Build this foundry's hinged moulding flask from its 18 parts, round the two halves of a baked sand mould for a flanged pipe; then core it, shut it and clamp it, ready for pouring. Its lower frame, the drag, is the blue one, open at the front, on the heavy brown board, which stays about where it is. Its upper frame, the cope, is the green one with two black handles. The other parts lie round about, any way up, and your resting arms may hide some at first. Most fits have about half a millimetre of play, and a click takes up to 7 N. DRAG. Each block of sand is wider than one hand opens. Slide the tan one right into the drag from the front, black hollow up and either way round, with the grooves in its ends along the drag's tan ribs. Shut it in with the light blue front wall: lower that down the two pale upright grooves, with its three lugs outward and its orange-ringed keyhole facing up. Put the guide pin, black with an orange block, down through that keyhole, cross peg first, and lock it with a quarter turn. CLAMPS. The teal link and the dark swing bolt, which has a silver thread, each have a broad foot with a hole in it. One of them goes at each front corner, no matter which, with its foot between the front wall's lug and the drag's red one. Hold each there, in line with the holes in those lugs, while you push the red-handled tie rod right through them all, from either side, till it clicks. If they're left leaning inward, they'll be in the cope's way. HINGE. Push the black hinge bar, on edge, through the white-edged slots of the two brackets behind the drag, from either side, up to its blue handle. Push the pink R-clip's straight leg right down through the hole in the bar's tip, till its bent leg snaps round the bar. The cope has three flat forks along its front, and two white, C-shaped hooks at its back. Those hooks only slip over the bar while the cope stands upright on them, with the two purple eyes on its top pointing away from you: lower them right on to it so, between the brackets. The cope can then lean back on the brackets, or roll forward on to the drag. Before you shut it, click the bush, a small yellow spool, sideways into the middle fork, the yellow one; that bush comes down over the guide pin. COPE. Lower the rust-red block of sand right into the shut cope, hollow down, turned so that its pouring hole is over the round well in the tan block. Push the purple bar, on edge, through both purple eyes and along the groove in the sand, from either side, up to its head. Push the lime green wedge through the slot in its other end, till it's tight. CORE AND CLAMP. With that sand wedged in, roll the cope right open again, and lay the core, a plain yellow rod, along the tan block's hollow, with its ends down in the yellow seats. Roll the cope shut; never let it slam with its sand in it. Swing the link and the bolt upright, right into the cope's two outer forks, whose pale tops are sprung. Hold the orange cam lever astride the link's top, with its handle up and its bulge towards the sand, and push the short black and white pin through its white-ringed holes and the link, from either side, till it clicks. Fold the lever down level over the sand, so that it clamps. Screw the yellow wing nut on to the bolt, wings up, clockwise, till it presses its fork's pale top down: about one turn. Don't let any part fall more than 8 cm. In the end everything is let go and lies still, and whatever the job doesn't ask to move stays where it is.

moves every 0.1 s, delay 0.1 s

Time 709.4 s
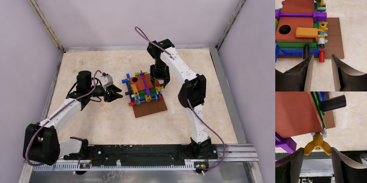C560 R520706372504600492600496493050 L469696355594524526527497404033

R502502502502531499490
R501502502502531499490
R501502501502531499490
R501502500501531499490
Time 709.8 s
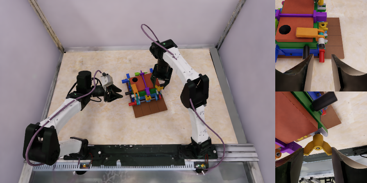C560 R520706373503600491594494467050 L469696355594524526527497404033

R501502500501531499490
R502502501501531499490
R502502500501531499490
R502502500502531499490
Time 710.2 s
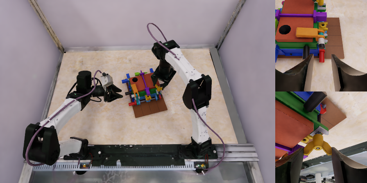C560 R521706373502600491582493442050 L469696355594524526527497404033

R502503500502531499490
R502503500502531499490
R502503500501531498490
R502503500501531498490
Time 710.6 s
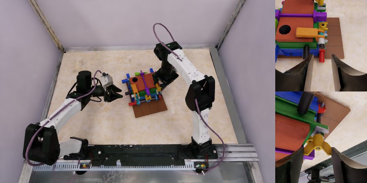C560 R522706372501600491563493423050 L469696355594524526527497404033

R501503500501531498490
R501503499501531498490
R501503499501531499490
R501503500502531499490
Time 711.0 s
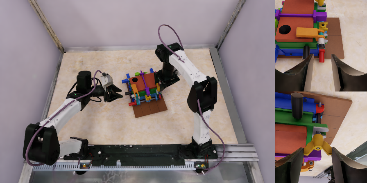C560 R522706372500600490539491409050 L469696355594524526527497404033

R501503500502531499490
R501503500501531498490
R501503500501523499490
R501503500502515499490
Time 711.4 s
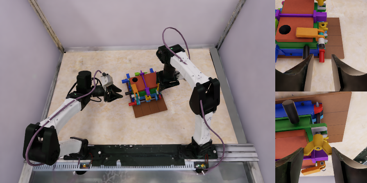C560 R523707371499600490513491401050 L469696355594524526527497404033

R501502501502508499518
R501502501502504499518
R501502501502503499518
R501502499
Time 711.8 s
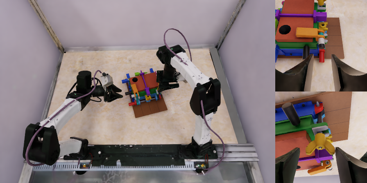C560 R522707372497600492505492400065 L469696355594524526527497404033

R503502496
R503499496
R502497497
R503495499502492499500
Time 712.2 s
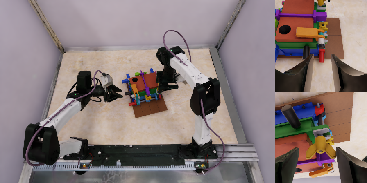C560 R522708372498600491503491400067 L469696355594524526527497404033

R503495500502484500500
R502496501501477500500
R502497501500472501500
R501497503500470501500
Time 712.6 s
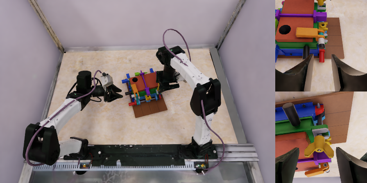C560 R523707372499600493513494401067 L469696355594524526527497404033

R502501502498469500500
R502506500496469499500
R502509500496469499500
R503509499496468499500
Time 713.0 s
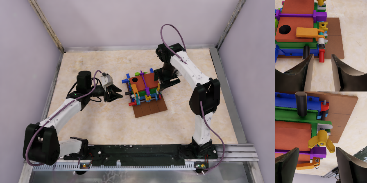C560 R521705373498600496538497407067 L469696355594524526527497404033

R503507499496468499500
R502505500496468499500
R502506500496468499500
R502507499496468499500
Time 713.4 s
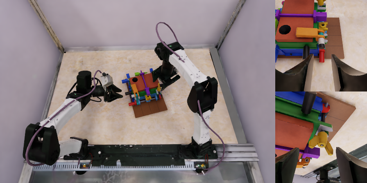C560 R521705374499600496563498422067 L469696355594524526527497404033

R501507498496468499500
R501507498496468499500
R500507499496468499500
R501507498496468499500
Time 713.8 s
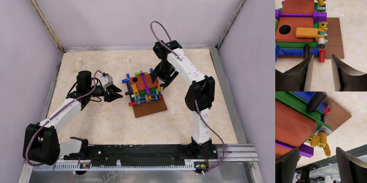C560 R521705374500600496579498439067 L469696355594524526527497404033

R501507499496468499500
R501507499496468499500
R501507500496468499500
R501508499496467499500
